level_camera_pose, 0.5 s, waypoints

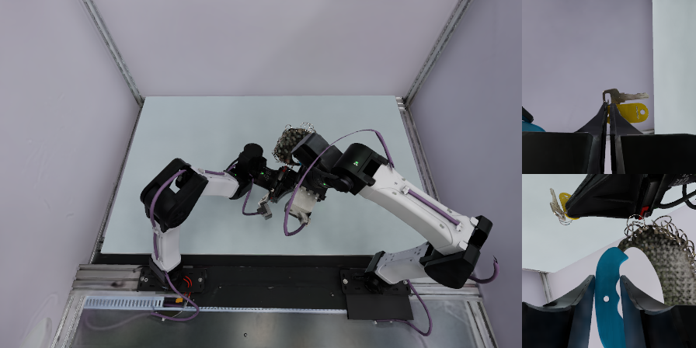R 121 662 418, -19 87 46, -87 -36 32, 27. L 120 765 417, 90 6 -43, 0 99 13, 2. Camera 939, -2 86 51, 100 2 0
R530666354481587546413464532027 L530691354590506457500599513002

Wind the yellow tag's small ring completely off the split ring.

R542670351505591541410486541000 L530691354590506457500599513000
